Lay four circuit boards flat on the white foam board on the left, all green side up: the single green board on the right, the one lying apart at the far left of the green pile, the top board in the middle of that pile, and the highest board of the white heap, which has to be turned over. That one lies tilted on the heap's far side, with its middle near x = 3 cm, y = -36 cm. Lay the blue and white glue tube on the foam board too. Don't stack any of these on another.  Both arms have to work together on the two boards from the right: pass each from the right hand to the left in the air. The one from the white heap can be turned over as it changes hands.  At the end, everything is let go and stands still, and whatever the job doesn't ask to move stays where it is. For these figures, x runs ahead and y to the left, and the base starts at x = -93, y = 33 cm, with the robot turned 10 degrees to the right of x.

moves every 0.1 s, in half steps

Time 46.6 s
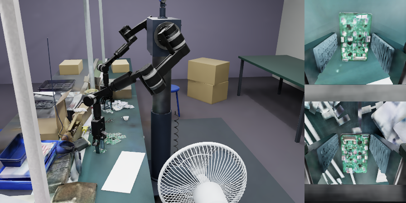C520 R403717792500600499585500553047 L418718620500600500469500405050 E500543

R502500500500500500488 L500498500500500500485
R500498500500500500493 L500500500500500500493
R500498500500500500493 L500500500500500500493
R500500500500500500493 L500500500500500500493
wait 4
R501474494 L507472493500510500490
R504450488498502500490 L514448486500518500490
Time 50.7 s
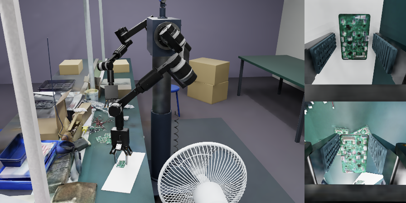C520 R429688688505594465599500514043 L455715582501600502402500518055 E500543

L496448512500498500513
L486430547500496500511
L479422580500492500500
L472424601502492500500
L470430605502492500500
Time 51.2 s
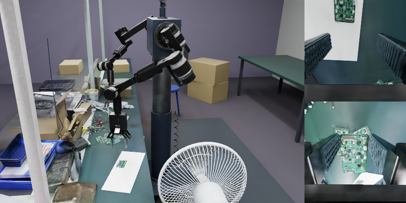C520 R429688688505594465599500514043 L450697600501600502401500510066 E500543

L469436611500492502500
L468440617500492502500
L468444619502490500500
L468446619502490500500
L468450621502490500500
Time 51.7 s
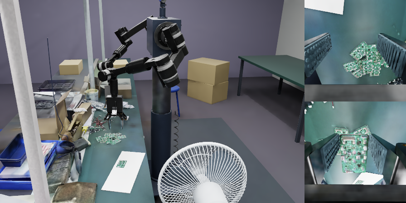C520 R429688688505594465599500514043 L442683630500600503400500499066 E500543

L467452623502490500500
L469456623500492500500
L469458625500492500500
L468466629502492500500
L468472629502492500500
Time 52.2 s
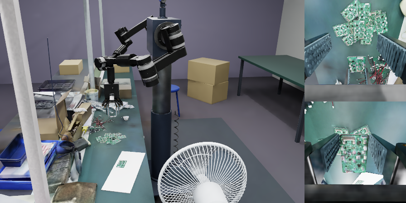C520 R429688688505594465599500514043 L434672663500600504401500488066 E500543

L475496610
L479516592500496500500
L489528551
L498532518
L502520500
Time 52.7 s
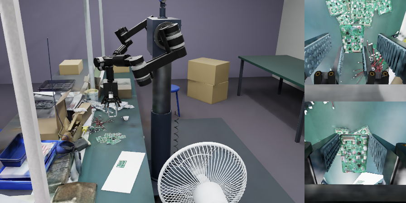C520 R429688688505594465599500514043 L430677678500600504401500486066 E500543

L502504500
hold
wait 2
L502522498498500502500
L506544497496500503500
L506540499
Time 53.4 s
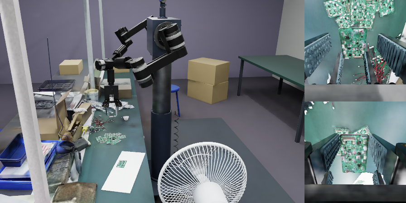C520 R429688688505594465599500514043 L431682677498600502401499486066 E500543

L502530500
L500514500500500500470
L498502500500500500470
L500500500500500500477
L500500500500500500494
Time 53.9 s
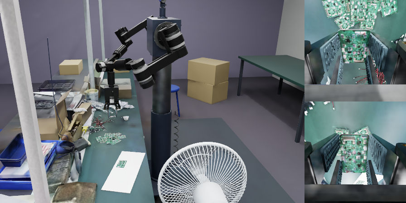C520 R429688688505594466599500514043 L431685677498600502401499486043 E500543

L500500500500500500494
L500500500500500500493
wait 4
R500500500500502500516
R500500500500502500516
R500500500500500500514
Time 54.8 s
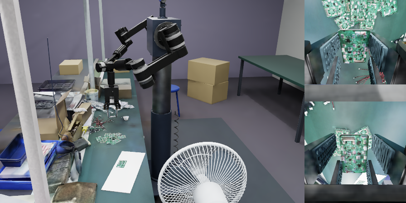C520 R429688688505594466599500513055 L431685677498600502401499486043 E500543

R498500500500500500505
hold
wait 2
R497488526 L505492476
R493478552500496500500 L510486451502502498490
R482482592504490499500 L529492415504506499490
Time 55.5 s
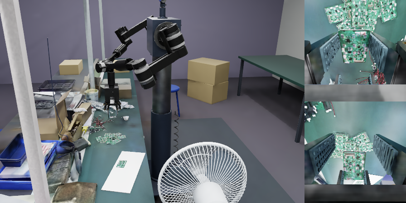C520 R428686696506594466599499516056 L433684671499600504401499488043 E500543

R478486620506484499500 L544500393508508499504
R472492636506482499500 L554508382510508497500
R474496636508482497500 L558514380512508498490
R474500638508480497500 L562518383512510498490
R476500636506476497500 L564522383514510498504
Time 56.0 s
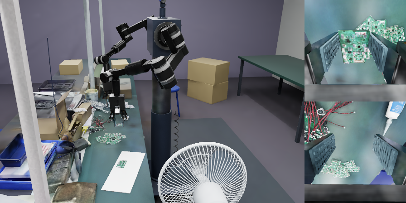C520 R423685727513595473594497534056 L446686644501599513400501499043 E500543

R476506638507476495500 L565528385514510498500
R478508636509476495500 L565530385514508498500
R480508635507476495500 L565534389514508498490
R481510635507476493500 L565540389514508498490
R480516637507478493500 L566548396512508498504
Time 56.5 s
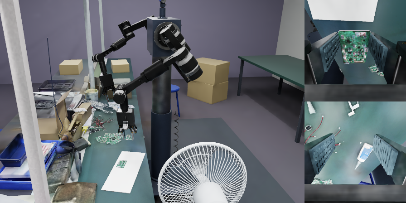C520 R417687766524596485581490558056 L465696613505596528401502514043 E500543

R480518635505476493500 L564554397512506500500
R485522633505478493500 L551560418510504499500
R487524631503480492500 L543566435508502499490
R489536630503480492500 L524556469506502499490
R493544630503482492500 L510544489
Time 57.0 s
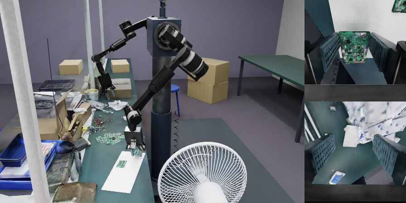C520 R412694800532595493565483574056 L476711596507594535402501518043 E500543

R505556600503486494500 L502530498502500500504
R511564572503490496500 L502522502
R514554534501494496500 L500510500500500500490
R515540508
R508520499 L500500500500500500504
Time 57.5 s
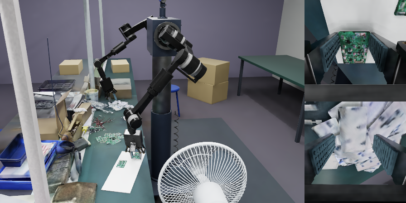C520 R415707813535593497559480578056 L475715596507593535402501518043 E500543

R502504498
L500500500500500500490
hold
L500500500500500500504
L500500500500500500514
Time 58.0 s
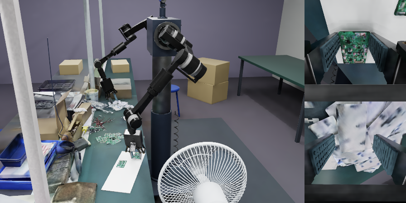C520 R416708813536593497559480578056 L475715596507593535402501518043 E500543

L500500502500500500514
L500500500500500500511
hold
hold
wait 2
L496474501
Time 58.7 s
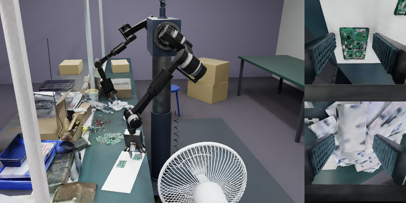C520 R416708813536593497559480578056 L475714596507593535402500518054 E500543

L492450503496498499500
L467442538490496499500
L446440572488494498500
L433450594486494500500
L430464600484492500500
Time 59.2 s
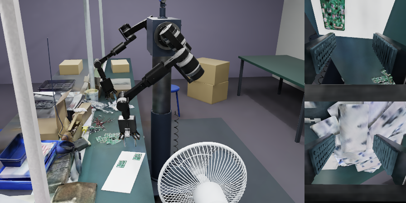C520 R415708812536593497559480578056 L466702608506596527401504509054 E500543

L427472607484494500500
L427478609482494500500
L428484611482492500500
L428488611482492500500
L428496613482492500500
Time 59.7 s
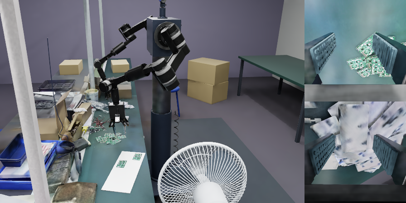C520 R415708812536593497559480578056 L446697639506599510400506497054 E500543

L430502616482492502500
L432518614484492502500
L434530612486494500500
L454546587488494500500
L472560561492496501500
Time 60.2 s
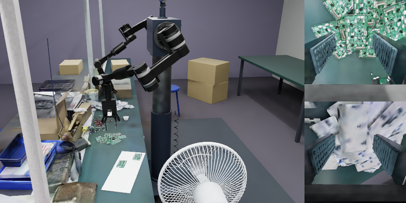C520 R415708813536593497559480578056 L430705664505600497401504488054 E500543

L488552531
L499536510
L503518504
L502506500
hold
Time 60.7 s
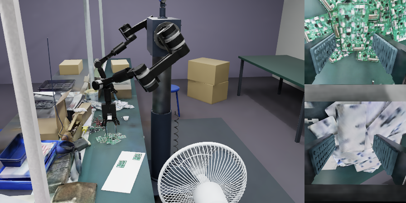C520 R416708813536593497559480578056 L429712666505600495401504488054 E500543

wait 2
R503502492504496502500 L504500488494498497500
R506504485507492505500 L507502477489498493500
R506508489504494502500 L506506485493500495500
R504510497 L502508496
R504510501 L500510498
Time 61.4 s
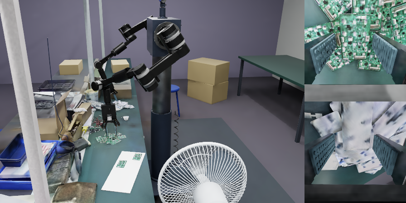C520 R416709810534594500557480579056 L430713663508599490401507487054 E500543

R504510501 L500510498
R502506500500500500479 L500504500500500500481
R500502500500500500479 L500500500500500500481
R500500500500500500485 L500500500500500500487
L500500500500500500493
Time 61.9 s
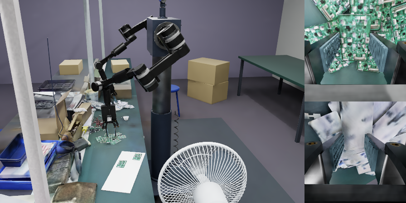C520 R417710811534594500558480579031 L430714663508599490401506487043 E500543

L500500500500500500493
L500500500500500500493
hold
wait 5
R500498500500500500524
R500498500500500500524
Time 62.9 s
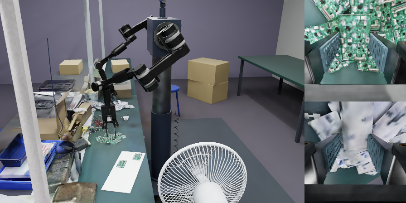C520 R417710811534594500558480579046 L430714663508599490401506487043 E500543

R500500500500500500518
R500500500500500500505
hold
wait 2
R498492500
R494484499
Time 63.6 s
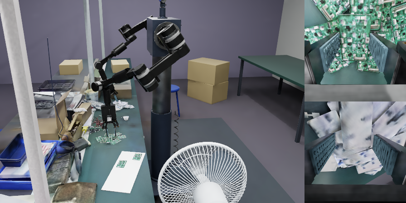C520 R417709811534594500557479579056 L430714663508599490401506487043 E500543

R494486499
R496488501
R498494500
hold
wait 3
R499504506503492504500
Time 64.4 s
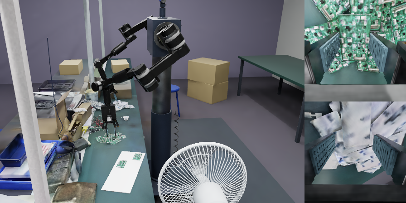C520 R416708811533594501556479580056 L430714663508599490401506487043 E500543

R499508510509484509500
R501508506505488507500
R502508502
R502504502
hold
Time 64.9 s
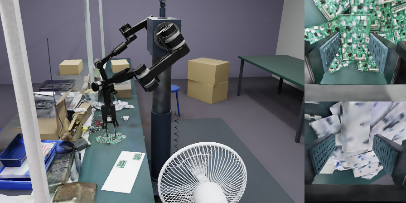C520 R416709812529595505552479583056 L430714663508599490401506487043 E500543

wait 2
R500502500
R500504500
R502504500
hold
R502502500
R500504500
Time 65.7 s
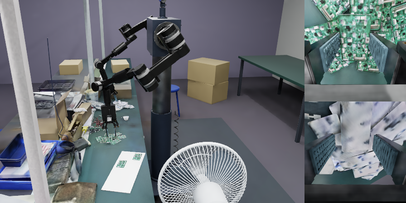C520 R416710812529595505552479583056 L430714663508599490401506487043 E500543

R500504500
R502504500
hold
R500502500
R500504500
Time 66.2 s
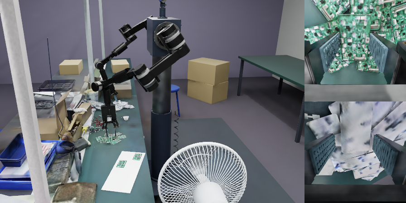C520 R416711812529595505552479583056 L430714663508599490401506487043 E500543

R502504500
hold
R502504500
hold
hold
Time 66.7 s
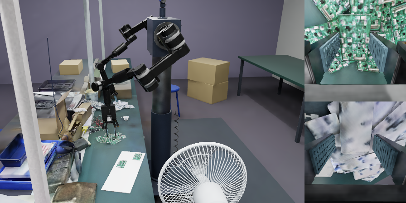C520 R417712812529595505552479583056 L430714663508599490401506487043 E500543

hold
hold
hold
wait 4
R498498500500500500479
R500498500500500500479
